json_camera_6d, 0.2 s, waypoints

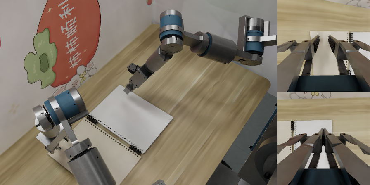R -41 -9 1115, -36 32 88, 63 -61 48, 0. L -252 165 1003, -12 31 94, 62 -72 31, 29. Camera 953, 0 -61 -79
{"right": {"position": [-0.041, -0.009, 1.115], "rotation": [-0.692, -0.722, -0.017, 0.627, -0.613, 0.481], "gripper": 0.000}, "left": {"position": [-0.252, 0.165, 1.003], "rotation": [-0.774, -0.624, 0.109, 0.623, -0.717, 0.313], "gripper": 0.029}}

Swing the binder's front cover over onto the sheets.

{"right": {"position": [-0.039, -0.007, 1.117], "rotation": [-0.695, -0.719, -0.010, 0.630, -0.616, 0.473], "gripper": 0.000}, "left": {"position": [-0.268, 0.201, 0.986], "rotation": [-0.791, -0.606, 0.085, 0.595, -0.728, 0.341], "gripper": 0.031}}
